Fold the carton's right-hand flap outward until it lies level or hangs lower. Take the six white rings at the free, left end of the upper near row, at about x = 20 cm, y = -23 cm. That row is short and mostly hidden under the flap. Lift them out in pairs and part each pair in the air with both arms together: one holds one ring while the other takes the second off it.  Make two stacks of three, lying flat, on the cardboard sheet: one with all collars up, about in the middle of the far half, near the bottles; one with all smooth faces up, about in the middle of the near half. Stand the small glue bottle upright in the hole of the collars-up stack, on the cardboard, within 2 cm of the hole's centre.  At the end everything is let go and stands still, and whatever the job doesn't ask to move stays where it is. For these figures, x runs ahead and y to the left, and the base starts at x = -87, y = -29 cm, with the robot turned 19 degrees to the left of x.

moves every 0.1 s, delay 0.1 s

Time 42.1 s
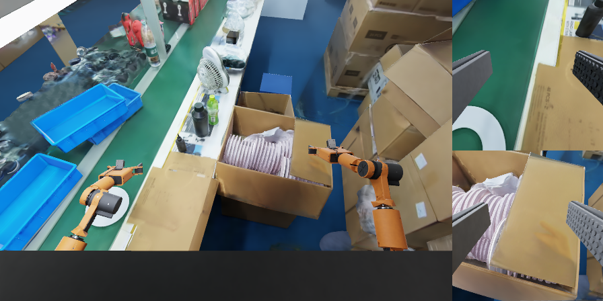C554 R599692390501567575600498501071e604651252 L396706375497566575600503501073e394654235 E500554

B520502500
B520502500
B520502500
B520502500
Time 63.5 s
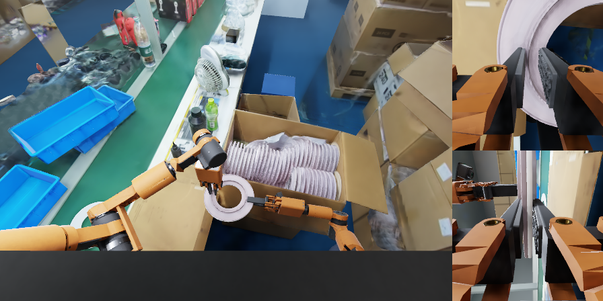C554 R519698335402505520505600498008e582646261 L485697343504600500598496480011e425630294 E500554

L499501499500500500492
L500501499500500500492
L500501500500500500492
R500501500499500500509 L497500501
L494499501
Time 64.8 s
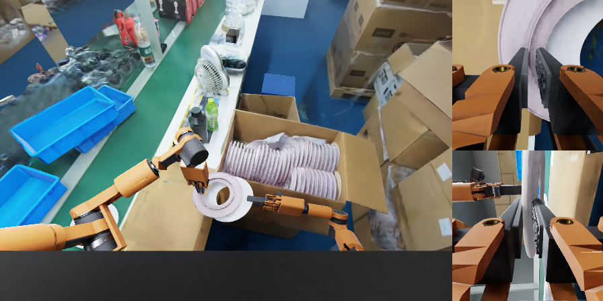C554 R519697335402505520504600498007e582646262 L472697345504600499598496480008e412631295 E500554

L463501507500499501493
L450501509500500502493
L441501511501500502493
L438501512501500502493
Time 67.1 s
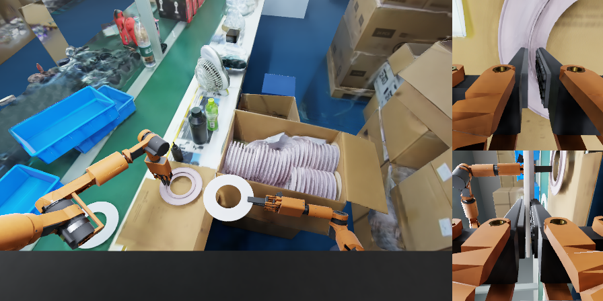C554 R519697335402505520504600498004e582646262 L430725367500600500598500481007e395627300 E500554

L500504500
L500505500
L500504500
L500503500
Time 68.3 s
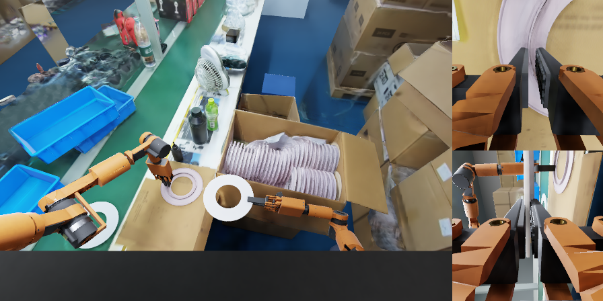C554 R519697335402505520504600498004e582646262 L430728367500600500598500481007e397626300 E500554

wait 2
L500500500500500500516
L500500500500500500516
L500501500500500500514
hold
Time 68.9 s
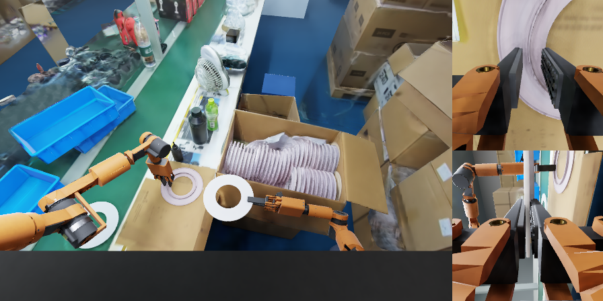C554 R519697335402505520504600498004e582646262 L430728367500600500598500481020e397626300 E500554

hold
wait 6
L500491500
L500482500
L511469498500500500540
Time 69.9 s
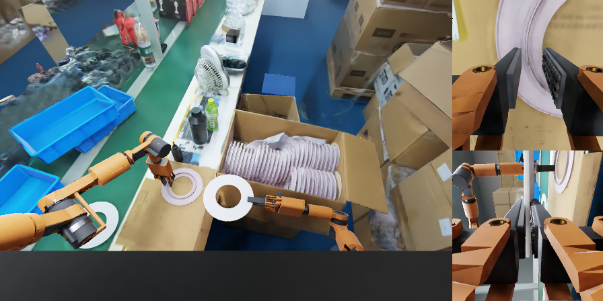C554 R519697335402505520504600498004e582646262 L430726367500600500598500480021e396627300 E500554

L520459496500500500540
L527452495500501500532
L531449494500501500513
L533448493
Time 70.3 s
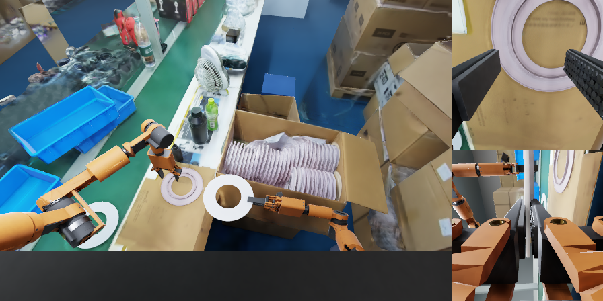C554 R519697335402505520504600498004e582646262 L438708365499600500598501481061e397626301 E500554

L534448493
L538454487
L543459482
L547470475e534501498
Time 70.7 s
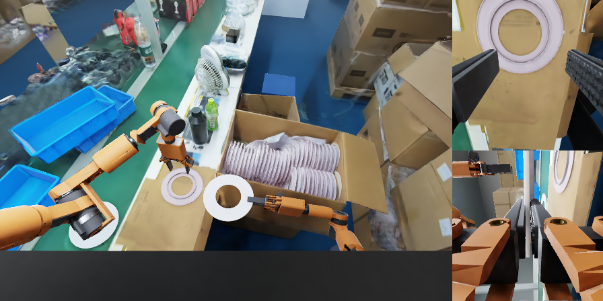C554 R519697335402505520504600498004e582646262 L454688361500600500598500481063e405623304 E500554

L550480470
L548488467
L546492467
L534499475
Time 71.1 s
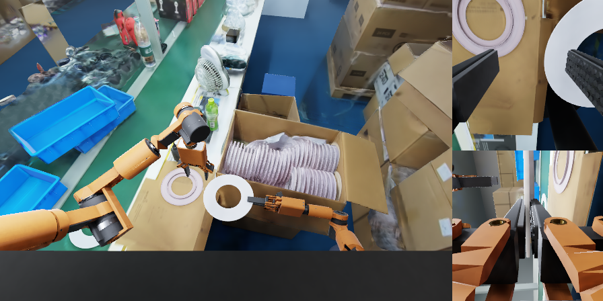C554 R519697335402505520504600498004e582646262 L473679349500600500598500481063e418624302 E500554

L524503483e510501497
L511511492e500501499
L503517498
L500512500
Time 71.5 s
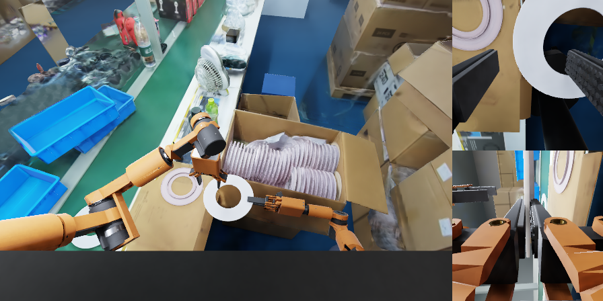C554 R519697335402505520504600498004e582646262 L483682342500600500598500480063e424625300 E500554

L500504499
hold
hold
L499511501500500499500
L498522501499500498500
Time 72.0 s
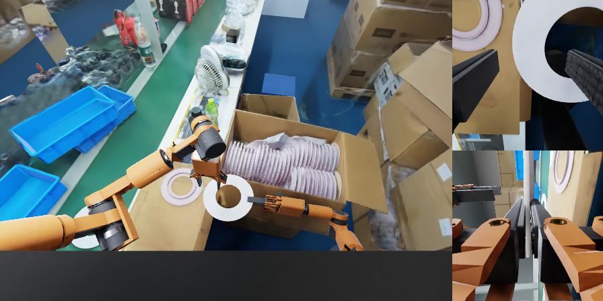C554 R519697335402505520504600498004e582646262 L483684342501600500598499480063e423626299 E500554

L498532501499500497500
L498537501499499497500
L498531500
L500522499
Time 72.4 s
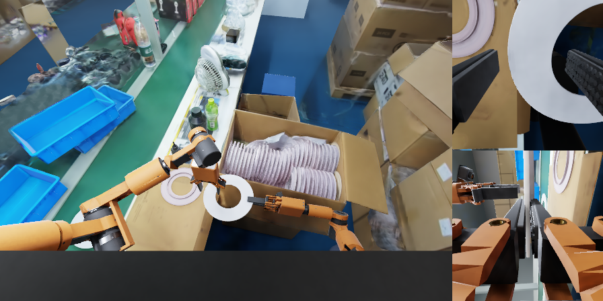C554 R519697335402505520504600498004e582646262 L482697343504600499598496480063e420629297 E500554

L500511500500500500460
L500503500500501500460
L500501500500501500460
L500500500500500500460
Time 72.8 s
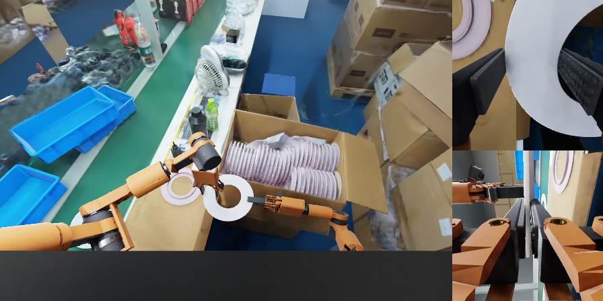C554 R519698335402505520505600498004e582646262 L482701343505600499598495481049e420630296 E500554

L500500499500500500460
L500500499500500500460
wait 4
R500500500500500500516
R500500500500500500516
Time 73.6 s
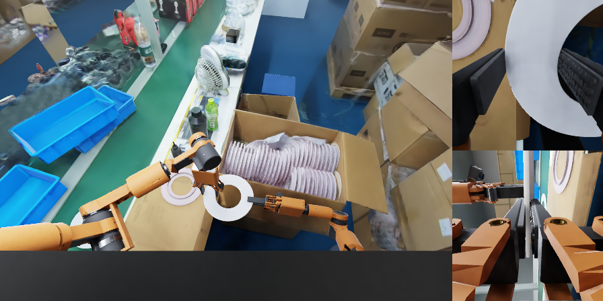C554 R519697335402505520505600498004e582646262 L482701343505600499598495481049e420630296 E500554

R500500500500500500515
R500501500500500500506
hold
hold
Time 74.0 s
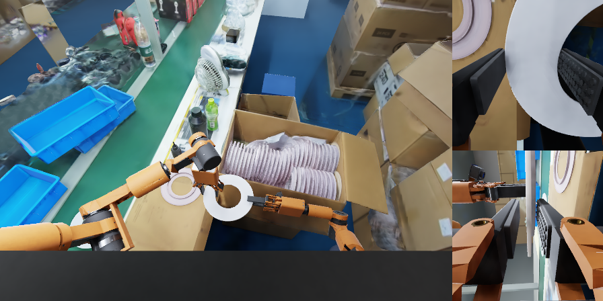C554 R519697335402504520504600498017e582646262 L482701343504600499598495481049e419630296 E500554

hold
R510500498
R520500496
R530502500500500496500 L490501499
R535502503499500492500 L479501498
R530503513497500483500 L461505490500504500490
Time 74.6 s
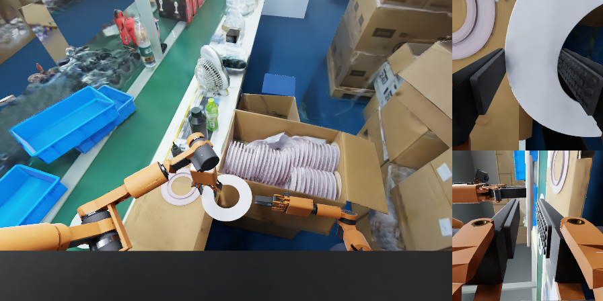C554 R528697335402508520508600498017e585646261 L479701343504600499598496480049e416631295 E500554

R522505523496500477500 L449509484500508501490
R517505528496500474500 L443518474500514502490
R518505530495499472500 L445524468501519501490e451520465
R519504531496499471500 L444527465501520502490e452519459
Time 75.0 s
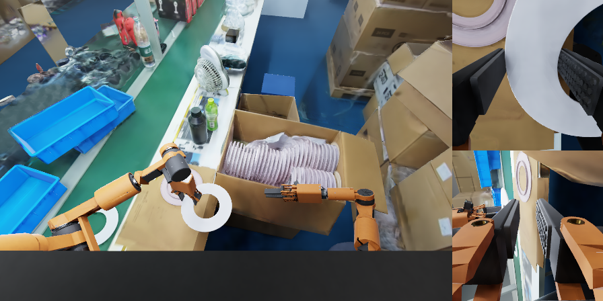C554 R538699344411542518540591490017e583646262 L458706335503600499593497464049e397636288 E500554

R521504531497500471500 L445526465500520502490
R525505529497501471500 L444526466500520501490
R528506528497501471500 L444527466501518501490e449503459
R534506525498501471500 L447529469500511502490e460503456
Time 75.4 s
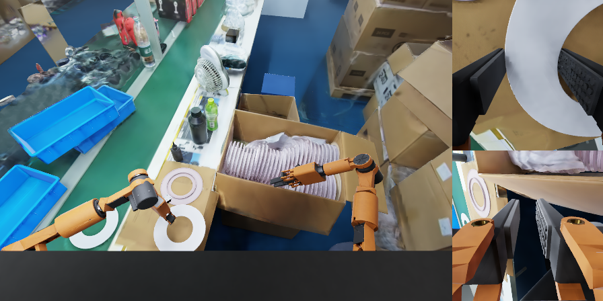C554 R548702356436576514574565484017e582643270 L435716321501600500578499437049e376640273 E500554

R539507522499502471500 L452530472500505501490
R545508519501503471500 L465523480
R549509516502504472500 L475516487
R544512513502503475500 L489508494
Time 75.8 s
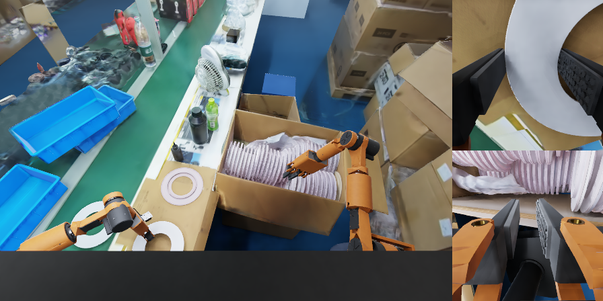C554 R565705365474595515594528480017e582640277 L418727310500600500573500431049e362639259 E500554

R538514512502502479500 L496503498e502503494
R524522509501502487500 Le504504495
R512528507500501494500
R504527505
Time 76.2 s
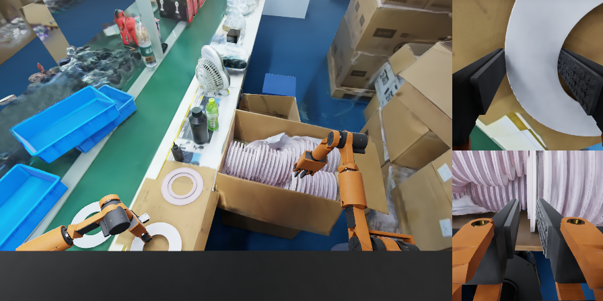C554 R578712370500598518597505477017e583640279 L416728310500600500573500431049e361639256 E500554

R502524505
R501513503
R500503501
R500501500
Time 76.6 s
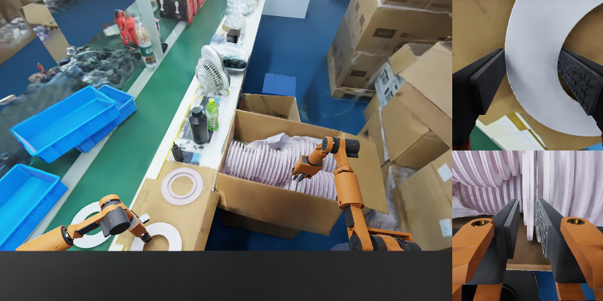C554 R579720371501598517597503477017e583640280 L416728310500600500573500431049e361639256 E500554

hold
L500502500
L500503500
L500504500
L500503500
L500502500
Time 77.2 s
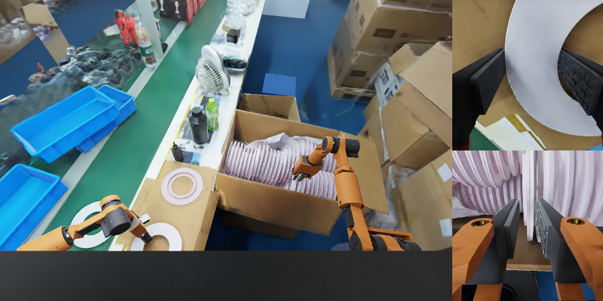C554 R579720371501598517597503477017e583640280 L417729310500600500573500431049e361639256 E500554

L500503500
L500503500
L501503500
L500503500
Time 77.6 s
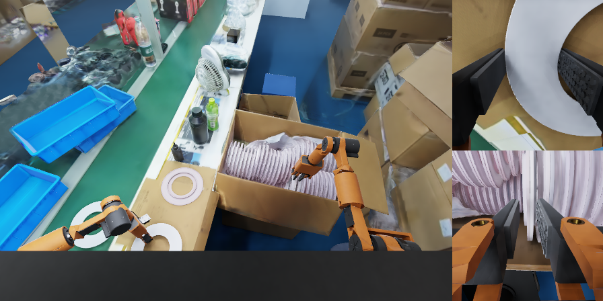C554 R579720371501598517597503477017e583640280 L417730310500600500573500431049e362639256 E500554

L500503500
L500504500
L500503500
L500500500
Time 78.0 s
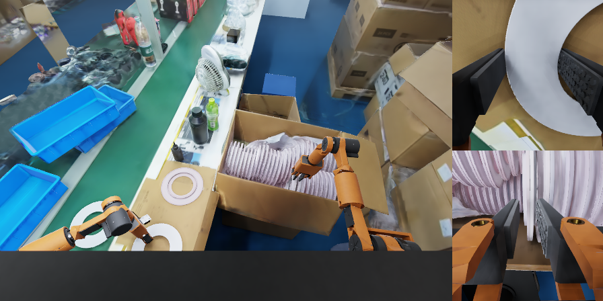C554 R579720371501598517597503477017e583640280 L417731310500600500572500431049e362640256 E500554

hold
hold
hold
L500501500500500500514
L500501500500500500514
